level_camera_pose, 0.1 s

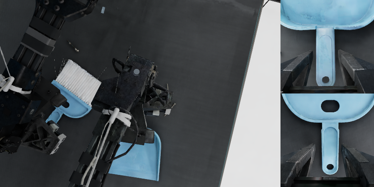R -233 672 24, 13 98 17, 80 0 -60, 36. L -14 668 49, -5 95 -30, -99 -1 15, 35. Camera 693, -1 99 14, 100 1 0
R442668256513598517580500440036 L496667262495595470401499515035

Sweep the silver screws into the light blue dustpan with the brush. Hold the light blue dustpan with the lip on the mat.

R443670257514597519580500440000 L496667262495595469401499514000
